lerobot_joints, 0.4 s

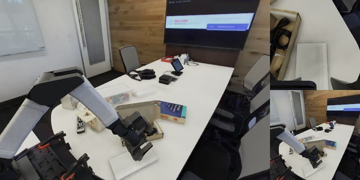R joints -30 133 73 1 -5 -2, 407 -215 80, 49 -17 -85, -42 -91 -6, 74. Camera 66 -485 652, 70 55 -46, 62 -78 -1
{"j1.pos": -29.6, "j2.pos": 133.0, "j3.pos": 72.7, "j4.pos": 1.0, "j5.pos": -5.3, "j6.pos": -2.5, "grip.pos": 100}

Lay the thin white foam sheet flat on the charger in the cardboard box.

{"j1.pos": -29.9, "j2.pos": 134.6, "j3.pos": 72.8, "j4.pos": 0.9, "j5.pos": -5.8, "j6.pos": -3.1, "grip.pos": 100}
